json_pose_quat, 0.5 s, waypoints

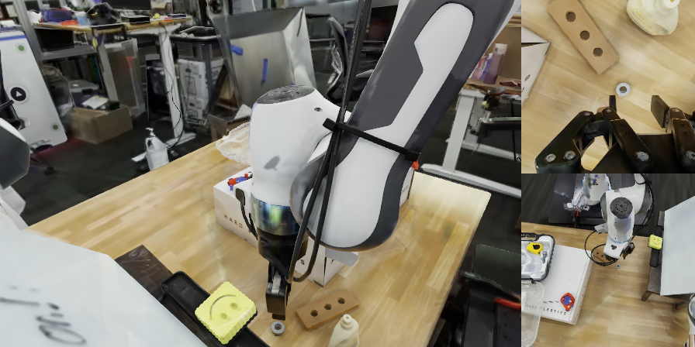R 455 128 83, -1 3 -100, -35 94 3, 43. Camera 276 455 538, 47 -73 -50, -85 -53 -3
{"arm": {"position": [0.455, 0.128, 0.083], "rotation": [0.002, 0.179, -0.984, -0.016], "gripper": 0.043}}

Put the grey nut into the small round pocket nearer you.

{"arm": {"position": [0.461, 0.127, 0.016], "rotation": [0.001, 0.179, -0.984, -0.001]}}
